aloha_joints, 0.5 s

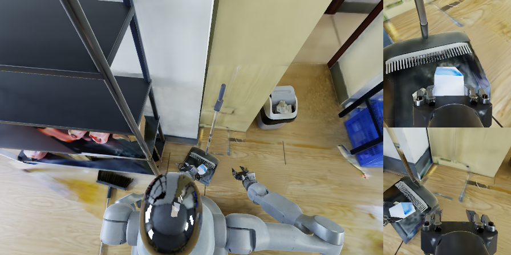R joints -55 7 -27 112 72 -4 17, 386 -332 236, 64 20 -75, 30 -95 1, 53. L joints 48 -77 30 -78 -33 39 -18, 386 -101 69, 42 -35 -84, -64 -77 0, 61. Camera 6 -34 1565, 44 1 -90, 7 -100 2
[0.831, -1.348, 0.517, -1.355, -0.580, 0.674, -0.316, 0.63, -0.961, 0.123, -0.463, 1.963, 1.254, -0.067, 0.294, 0.55]

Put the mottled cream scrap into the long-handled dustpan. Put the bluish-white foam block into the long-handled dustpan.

[0.726, -1.408, 0.622, -1.144, -0.662, 0.558, -0.308, 0.27, -0.961, 0.121, -0.465, 1.963, 1.260, -0.065, 0.291, 0.56]
